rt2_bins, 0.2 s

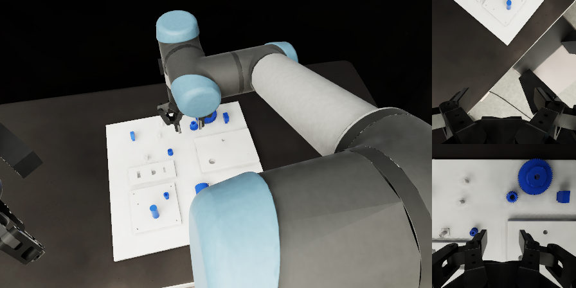R 667 11 90, 1 0 -100, 13 -99 0, 45. L 334 248 309, 3 1 -100, -68 -73 -2, 85. Camera 144 -13 756, 57 -4 -82, -9 -100 -1

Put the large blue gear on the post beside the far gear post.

0 154 116 115 128 128 128 121 128 128 128 128 128 128 0
